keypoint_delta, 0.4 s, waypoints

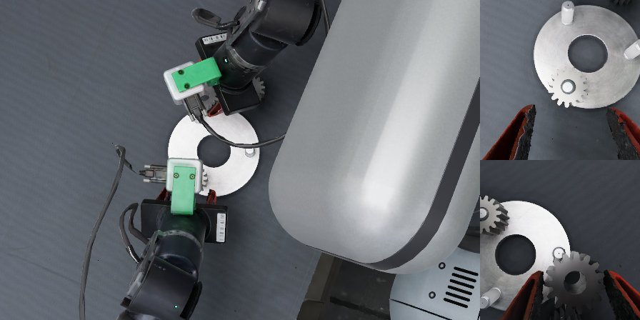R -49 881 242, -43 89 -17, -38 -1 92, 42. L -69 887 101, 4 83 56, 100 -1 -7, 51. Camera 960, 0 99 17, 100 0 0

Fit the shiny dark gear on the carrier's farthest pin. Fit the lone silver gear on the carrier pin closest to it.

R496502493496499511505499489 L494500493509499498501499504
